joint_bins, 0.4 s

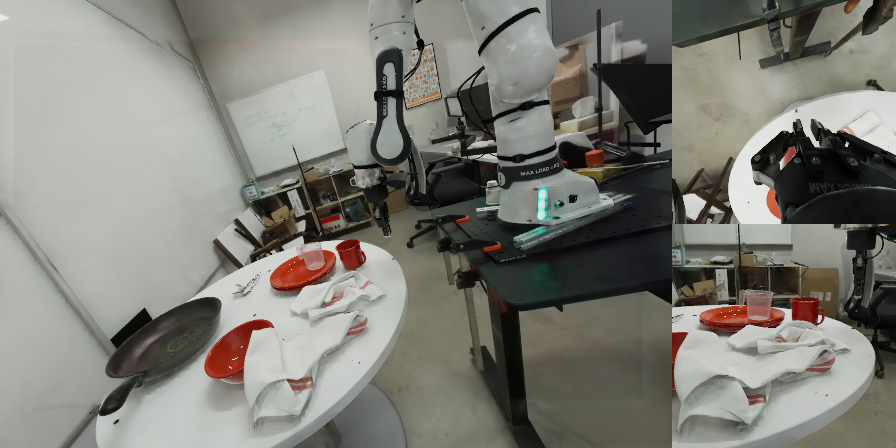R joints -21 10 4 -158 -7 167 1, 368 -98 106, -2 0 -100, 20 98 0, 22. Camera 354 685 428, 20 -93 -30, -95 -11 -30

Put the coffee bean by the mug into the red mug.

130 138 124 129 124 138 132 65
